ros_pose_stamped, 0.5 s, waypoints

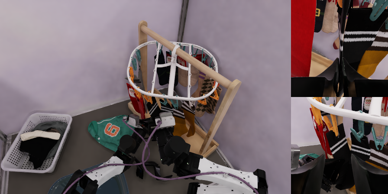R 284 -228 376, 97 -21 11, -21 -98 3, 46. L 357 -250 268, 54 -77 33, -82 -42 38, 4. Camera -121 -16 1013, 62 -24 -74, -38 -93 -1
right_pose: {position: {x: 0.2842, y: -0.2278, z: 0.3759}, orientation: {x: 0.664, y: -0.059, z: 0.740, w: 0.090}}
right_gripper: {position: 0.0462}
left_pose: {position: {x: 0.3574, y: -0.2504, z: 0.2677}, orientation: {x: 0.559, y: -0.156, z: 0.630, w: 0.516}}
left_gripper: {position: 0.0044}

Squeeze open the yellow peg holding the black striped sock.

right_pose: {position: {x: 0.2913, y: -0.2217, z: 0.3996}, orientation: {x: 0.642, y: -0.079, z: 0.756, w: 0.096}}
right_gripper: {position: 0.0465}
left_pose: {position: {x: 0.3581, y: -0.2517, z: 0.2573}, orientation: {x: 0.567, y: -0.161, z: 0.625, w: 0.512}}
left_gripper: {position: 0.0000}
